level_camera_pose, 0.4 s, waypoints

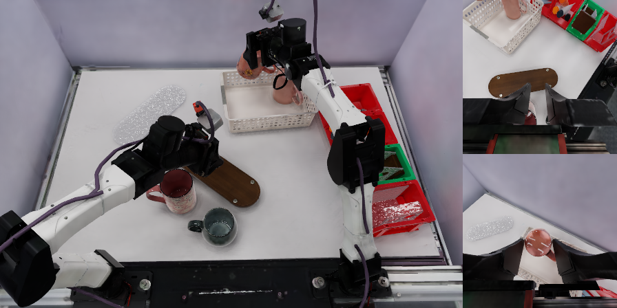R 74 708 777, -51 34 79, 85 5 52, 65. L -40 758 450, 69 49 53, 66 -14 -74, 35. Camera 946, 0 86 52, 100 0 0
R518677444449534579585505552065 L490689362569549553566486426035

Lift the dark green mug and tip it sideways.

R518678443450539578583495556024 L490696345563557552558509419036
